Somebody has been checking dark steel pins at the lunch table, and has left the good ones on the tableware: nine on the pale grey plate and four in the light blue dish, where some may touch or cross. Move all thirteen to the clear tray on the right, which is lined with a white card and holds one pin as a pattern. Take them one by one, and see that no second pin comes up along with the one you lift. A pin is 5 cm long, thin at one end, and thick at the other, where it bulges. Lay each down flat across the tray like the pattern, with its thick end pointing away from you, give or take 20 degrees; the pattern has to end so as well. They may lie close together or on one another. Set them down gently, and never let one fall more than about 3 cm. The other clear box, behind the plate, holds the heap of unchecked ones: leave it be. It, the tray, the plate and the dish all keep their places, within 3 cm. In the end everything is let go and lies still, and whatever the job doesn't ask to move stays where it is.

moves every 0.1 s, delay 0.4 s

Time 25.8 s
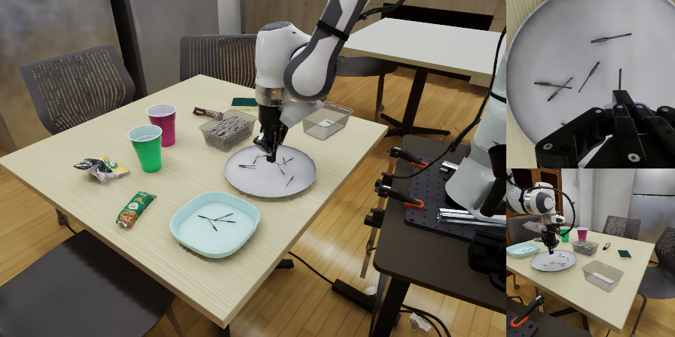C535 R512635446500600500438500422003e586483427

R498502500
R498502500
R498502500
R498502501
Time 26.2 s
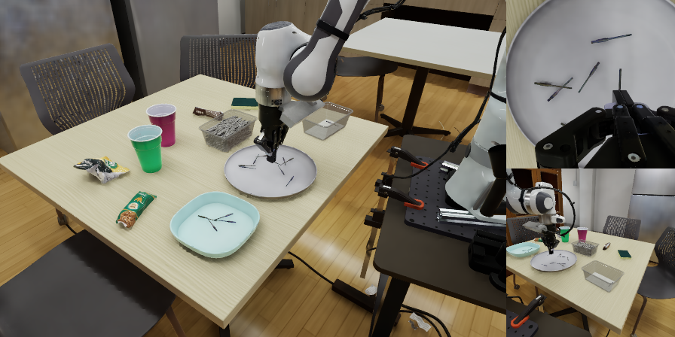C535 R512635446500600500438500421003e586483427

R506500511
R514498521
R521495532500501500497
R527493538
R530490539501502500497
R531487538
R531486536
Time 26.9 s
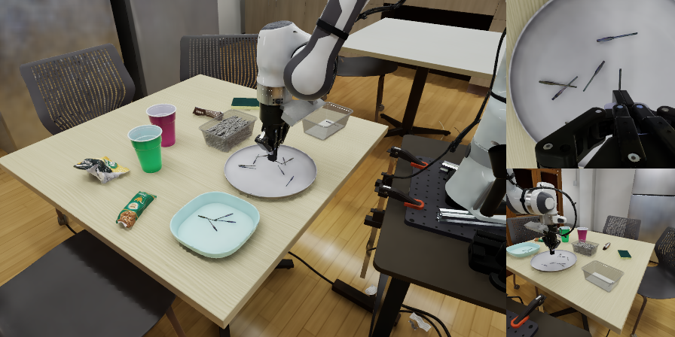C535 R514635450500600499438500421003e587483428

R531485536
R532485536501501500497
R532486536
R533486536500502500497
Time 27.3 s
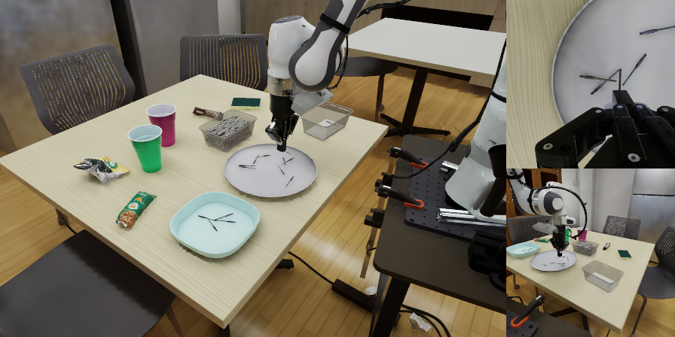C535 R522634463500600499437500422003e591482432

R532486536
R532486536
R532486536501501499497
R531486535
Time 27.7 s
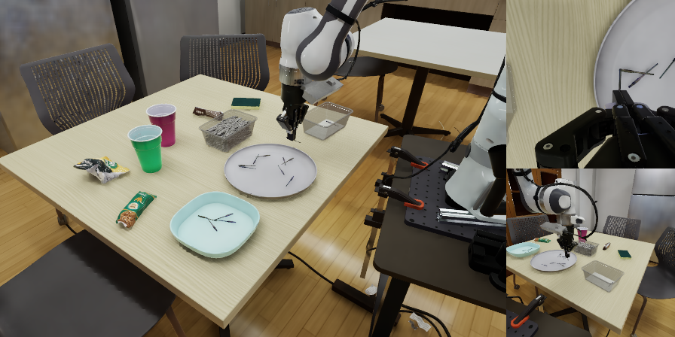C535 R530631474500600500436500423003e596480434

R531486535501502499497
R530486536
R529487537
R528487538
